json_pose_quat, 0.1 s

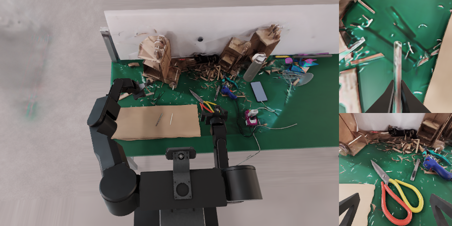R 440 -223 117, 92 1 -38, 2 -100 2, 100. L 588 179 50, 13 -43 -89, -95 -31 1, 10. Camera -40 44 1130, 42 -2 -91, -4 -100 0
{"right": {"position": [0.440, -0.223, 0.117], "rotation": [0.004, 0.832, 0.014, 0.555], "gripper": 0.100}, "left": {"position": [0.588, 0.179, 0.050], "rotation": [0.139, 0.788, -0.570, 0.185], "gripper": 0.010}}

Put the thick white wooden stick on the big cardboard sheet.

{"right": {"gripper": 0.099}, "left": {"position": [0.586, 0.169, 0.058], "rotation": [0.142, 0.780, -0.577, 0.195], "gripper": 0.000}}
